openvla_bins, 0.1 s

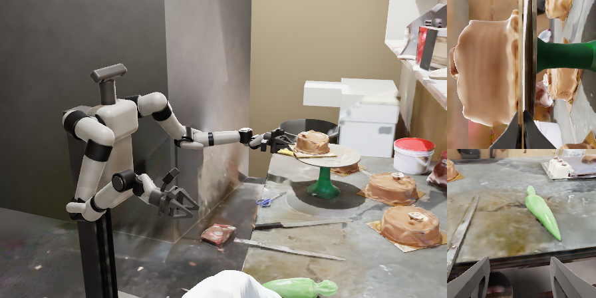R -95 188 1470, 92 33 -21, -32 32 -89, 49. L 296 -18 2077, 79 22 -57, -1 94 34, 2. Base. Camera 871, 0 -94 -34

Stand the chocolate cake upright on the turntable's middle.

128 128 128 128 128 128 142 128 130 129 128 128 128 0 128 128 128
